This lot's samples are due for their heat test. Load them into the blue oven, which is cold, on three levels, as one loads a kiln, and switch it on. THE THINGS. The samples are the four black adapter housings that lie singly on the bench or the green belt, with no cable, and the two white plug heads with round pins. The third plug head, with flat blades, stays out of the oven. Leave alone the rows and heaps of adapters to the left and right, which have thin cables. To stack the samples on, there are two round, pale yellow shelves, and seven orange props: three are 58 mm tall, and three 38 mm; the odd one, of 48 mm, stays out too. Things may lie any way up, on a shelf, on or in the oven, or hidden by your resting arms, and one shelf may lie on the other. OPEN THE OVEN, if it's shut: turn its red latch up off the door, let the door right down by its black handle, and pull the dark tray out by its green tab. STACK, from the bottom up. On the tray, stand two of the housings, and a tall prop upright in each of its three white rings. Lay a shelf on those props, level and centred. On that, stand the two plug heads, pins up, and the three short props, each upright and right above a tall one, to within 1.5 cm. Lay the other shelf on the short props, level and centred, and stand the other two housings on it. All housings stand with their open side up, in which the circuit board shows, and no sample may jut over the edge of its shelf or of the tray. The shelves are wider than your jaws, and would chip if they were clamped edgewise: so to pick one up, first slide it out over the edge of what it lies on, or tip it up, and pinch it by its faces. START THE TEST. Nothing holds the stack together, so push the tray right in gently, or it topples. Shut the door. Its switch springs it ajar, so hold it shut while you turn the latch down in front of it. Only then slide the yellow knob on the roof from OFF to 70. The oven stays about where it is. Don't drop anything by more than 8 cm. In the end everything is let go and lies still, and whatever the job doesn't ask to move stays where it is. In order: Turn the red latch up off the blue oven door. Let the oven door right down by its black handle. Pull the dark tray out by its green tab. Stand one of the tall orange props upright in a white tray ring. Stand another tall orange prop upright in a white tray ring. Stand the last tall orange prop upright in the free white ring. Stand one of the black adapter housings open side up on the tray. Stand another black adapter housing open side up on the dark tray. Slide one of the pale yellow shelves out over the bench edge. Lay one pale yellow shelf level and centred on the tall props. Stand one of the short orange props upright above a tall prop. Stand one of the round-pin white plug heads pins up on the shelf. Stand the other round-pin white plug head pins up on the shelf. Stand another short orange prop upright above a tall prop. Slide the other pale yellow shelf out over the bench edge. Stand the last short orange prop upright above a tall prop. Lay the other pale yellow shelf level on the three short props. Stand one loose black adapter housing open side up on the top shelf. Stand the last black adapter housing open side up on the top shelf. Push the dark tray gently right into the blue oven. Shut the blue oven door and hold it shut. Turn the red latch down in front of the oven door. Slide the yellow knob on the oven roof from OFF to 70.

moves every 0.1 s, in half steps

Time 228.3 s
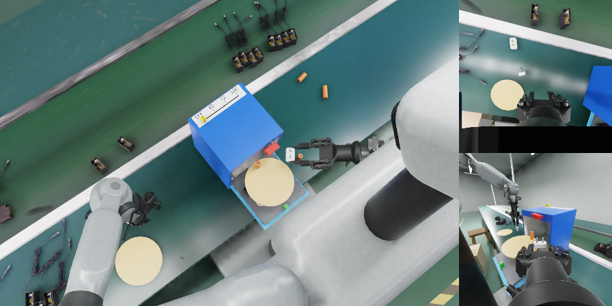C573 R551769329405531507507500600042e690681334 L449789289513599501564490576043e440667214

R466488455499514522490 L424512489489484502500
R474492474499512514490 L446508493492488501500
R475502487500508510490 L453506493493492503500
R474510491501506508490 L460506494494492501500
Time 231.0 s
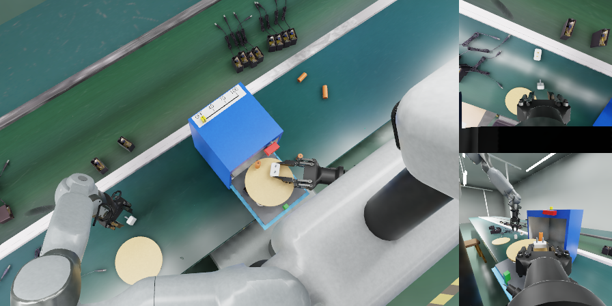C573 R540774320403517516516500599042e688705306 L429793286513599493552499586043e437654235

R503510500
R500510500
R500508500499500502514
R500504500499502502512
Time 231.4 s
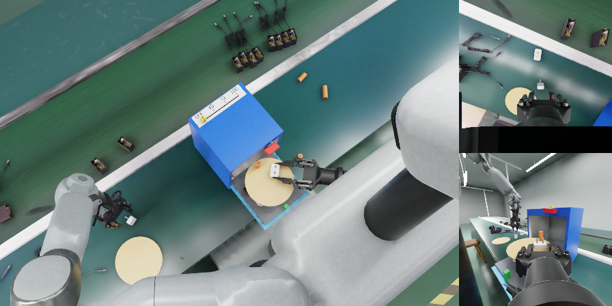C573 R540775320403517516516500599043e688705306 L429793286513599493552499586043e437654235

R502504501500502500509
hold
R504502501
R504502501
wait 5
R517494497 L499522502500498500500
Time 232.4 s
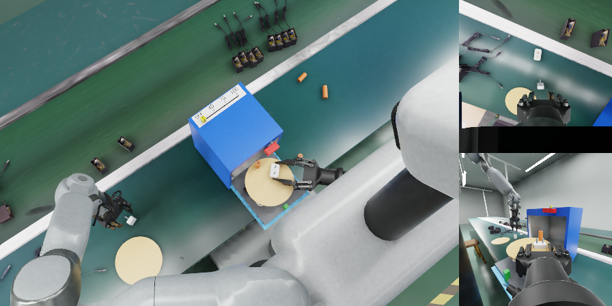C573 R541775320403517517517501598052e688705305 L429794286513599493551499586043e437654236

R531486495 L499544502
R525490493 L498536496
R523488492 L497526498
R527484493 L495524504
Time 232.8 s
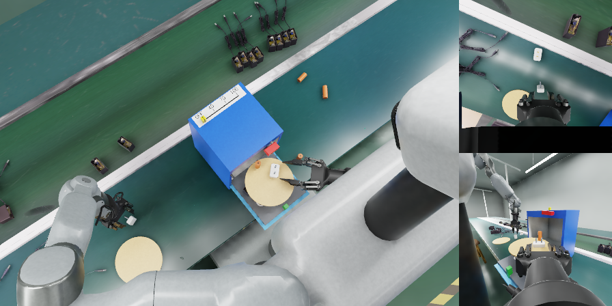C573 R546773319403517517517500598052e690700307 L429800286514599493551499586043e436658239

R529486491 L497524500
R525490493 L497518498
R518490496 L497514500499498502500
R512492497 L497512500
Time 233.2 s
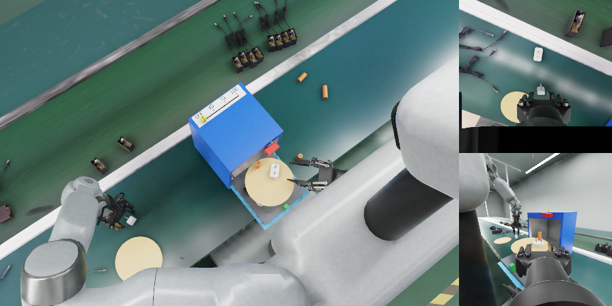C573 R551771319403517517517500598052e692695309 L428804286513599493550499586043e436660241

R505494496 L499512502
Re501498488 L500514500
Re501500488 L499516502
L497516500
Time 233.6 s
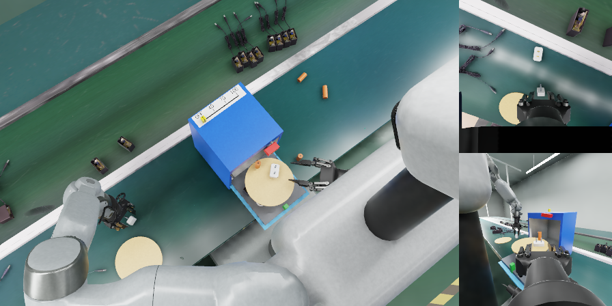C573 R552771318403517517517500599052e692694308 L429806286514599493550499587043e436661243

R497498498 L497510500500500500471
R497498498 L498504499500500500471
L500502500500500500480
L500502500500500500490
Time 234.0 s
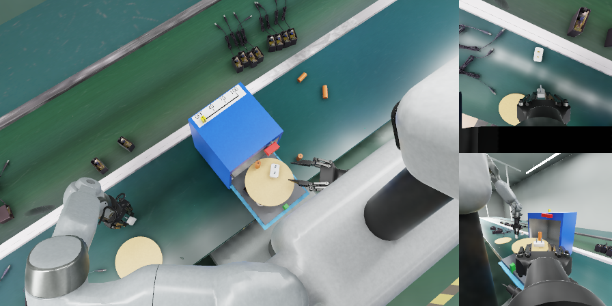C573 R551771318403517517517500599052e693694308 L428807286514599493550499587025e436661243

L500502500500500500490
L500502500500500500489
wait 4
R517502487 L506474502502502501490
R533502475 L513446502502504504490
R542512479 L539454508510510510490
R543516489 L566476511515516513490
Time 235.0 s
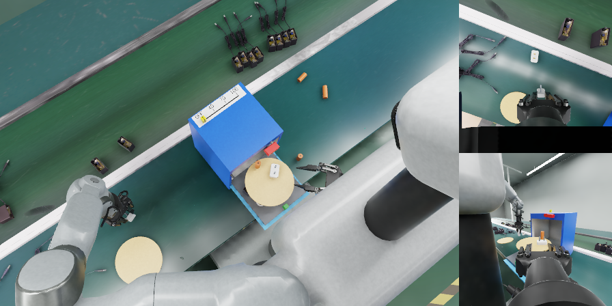C573 R556771314403516517517501599052e693691307 L431800288507600497554499584025e436657236

R535514496 L576488503513516509490
R535518506498502499500 L576488508513516509490
R539522518 L575488509516516512490
R538524522500504497500 L579488507513516509490e506506457
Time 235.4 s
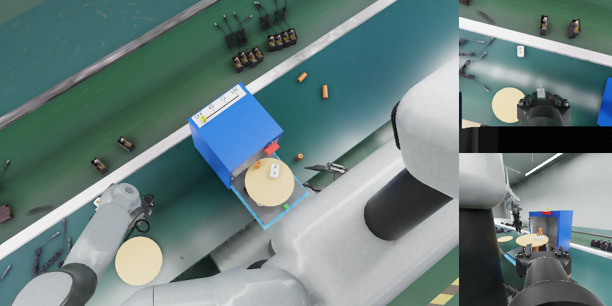C573 R563774316403516518518501598052e694689308 L444798290497600507564496577025e437655228

R531528522502504494484e503494500 L577486506513516509490
R525532523500504493484 L578484514517516510490
R523532526500504493489 L579484510514516508490
R520532527500502493500 L580486506514518508490
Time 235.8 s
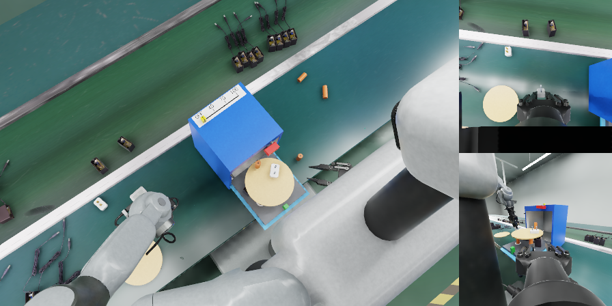C573 R568780320404520520521501598037e694688309 L457794294490598519573494568025e438657223

R521534530501502491500 L579484507516518509490
R518534530501502491500e500502497 L579486503514516508490
R518534530499504492500e499504494 L578484504515518506490e502522487
R520536537499504492500 L579482503517518507490e502524484
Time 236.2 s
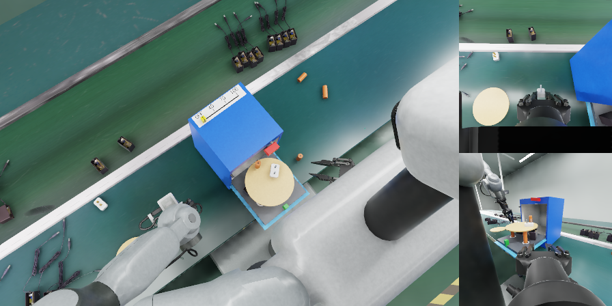C573 R571785324406525521522500598037e694689309 L470792296486594530581493558025e438659222

R518532530500502493500 L566482504515514506490
R517534534500502493500 L569480503516516504490
R520538537499504494500e497512493 L570476506520520507490
R518530530e498512486 L562484496515516503490
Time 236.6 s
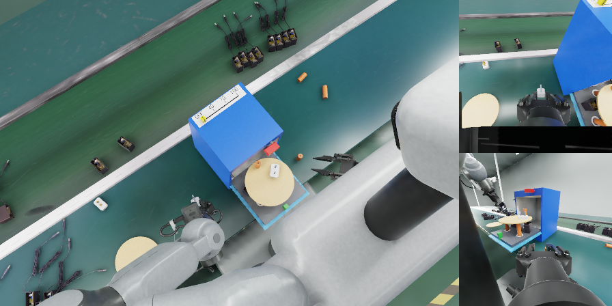C573 R575793331407530523524500597037e693691310 L483786298486587547589490545025e438663222

R519532536499504494500 L560482496516514502490e502520494
R521538540497506493500 L564476500523518506490
R515530531499504494500e497512490 L552484493513512502490
R508514513e500508480 L551484490514514501490
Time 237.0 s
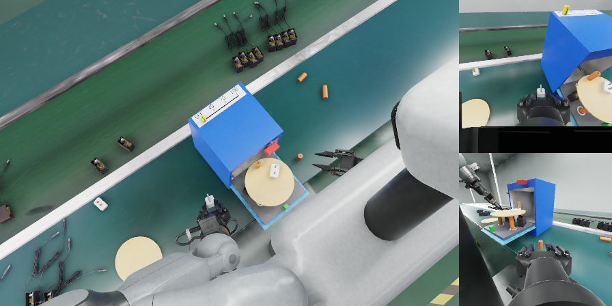C573 R577798336409533524526501597037e693693309 L494782299488579560593488534025e438667222

R503502510 L556470501526518504490
R505502504 L567472492526520504490
R504502501 L565472492526520504490e505536494
R503502502e500502476 L562474496529518504490e506542492
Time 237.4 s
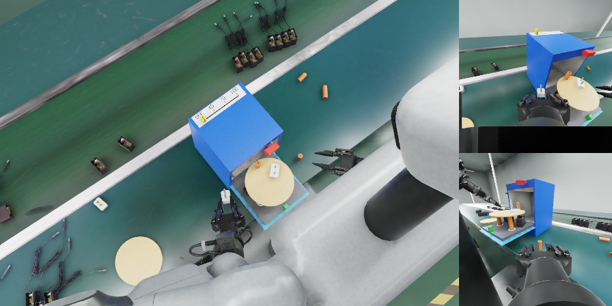C573 R577799336409534524526501597037e693693307 L506774301496563577598487516025e438673223

R503502502e501504471 L554476497529516504490
R504500505 L552480503528518505490
L551480507530518507490
L551484512531516505490
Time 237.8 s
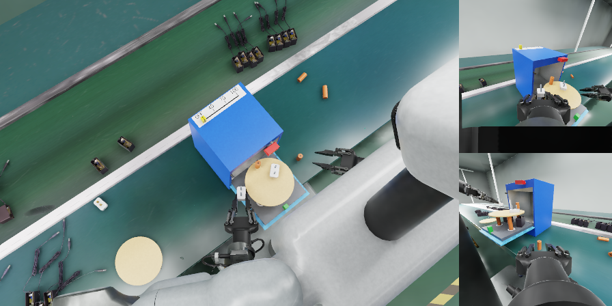C573 R577798337409533525527500596037e693693304 L518769302504544590599489500025e439683225

Re499504470 L548490515531516505490e514558508
Re499506464 L545494523530516507490e515558506
L535498523527514507490
L523498519519510504490
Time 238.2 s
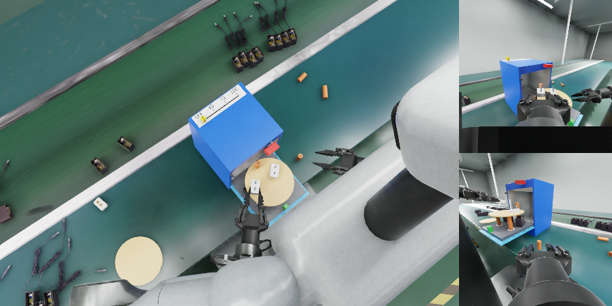C573 R578799337409534525527501596037e693694300 L527766307514525596599495487025e442694228

L513512517512504504490
Re497506470 L510516517509502501490e513530499
Re496508465 L509518514507502500490e511526491
L502514511506502502490
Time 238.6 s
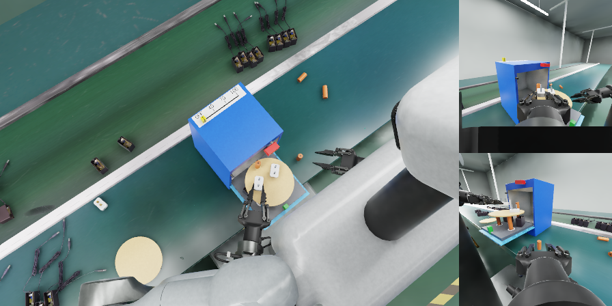C573 R578799337409534525527501596037e692695297 L529769310516519597599496485025e444699230

L503512510
L506510509504502501490
Re495506469 L506510509
Re495508466 L505510511503502502490e509514491
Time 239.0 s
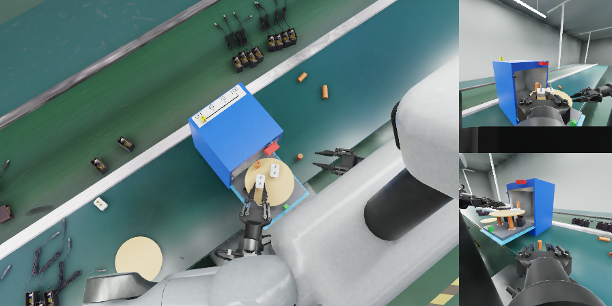C573 R577799337409534525526500596037e692695295 L531771312517516597598497483025e445702231

L501506508e508512486
L496506502
L497502500
hold
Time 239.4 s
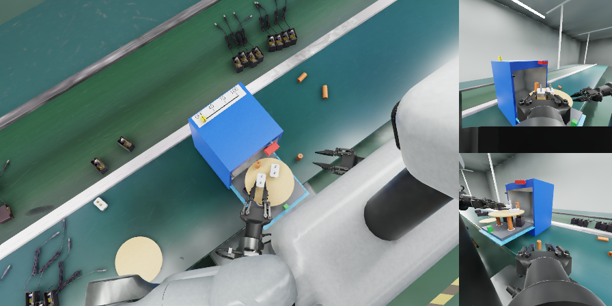C573 R578799337409534525527500596037e692695293 L531772312518516597598498482025e446703230

hold
hold
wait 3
L498506499
L498512499
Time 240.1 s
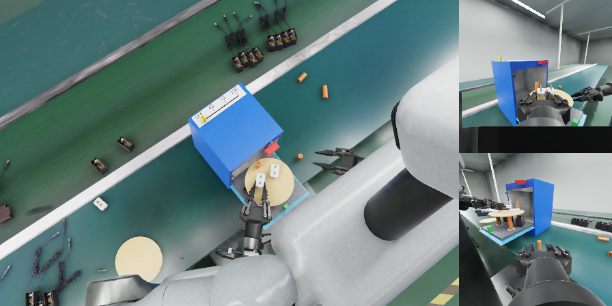C573 R578799337409534525527500596037e692695293 L531772312517516597598498483025e446703230

L498514499
L503512500
L503512500503500500490e507512490
L503508500503500500514e507510487
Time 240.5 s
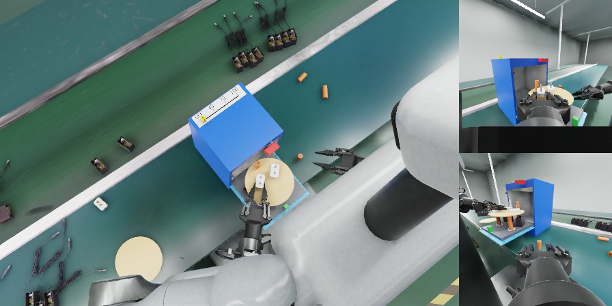C573 R578799337409534525527500596037e692695293 L531775312517515597598499483026e447705230

L500504500500500500511
L500500500500500500508
hold
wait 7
R479514505 L497492483
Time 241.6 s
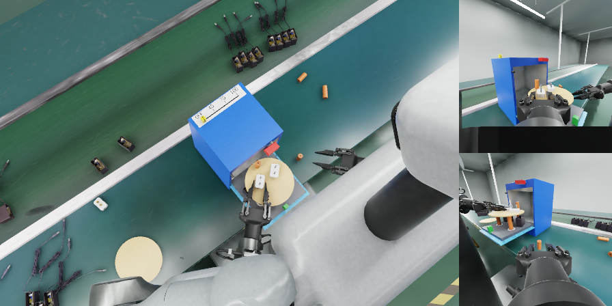C573 R577799337409534525527501596037e691696293 L530775312517515597598499483035e447705228

R463526510 L495486469
R465516511 L495492472
R472510512 L498492472
R474512508e484528481 L498488469
